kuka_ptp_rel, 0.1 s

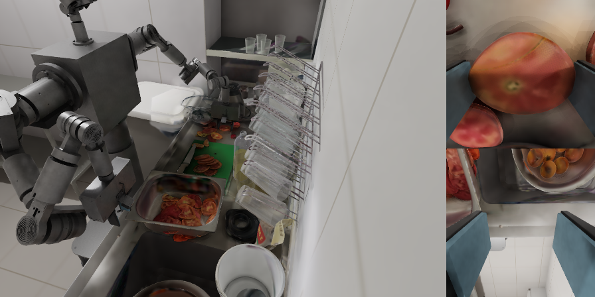R joints 157 -61 51 113 85 -133 -106, 314 -411 265, -1 -1 -100, -1 -100 1, 47. L joints -115 -55 143 -96 -40 85 42, 395 440 23, 1 1 -100, -100 -4 -1, 70. Camera 726 -793 888, -21 75 -63, 96 27 0

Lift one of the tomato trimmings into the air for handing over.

R: GRIP(46.3)
L: PTP_REL {A1 -0.80, A2 0.66, A3 -0.23, A4 -1.90, A5 -1.02, A6 1.62, A7 -0.73}
L: GRIP(57.6)
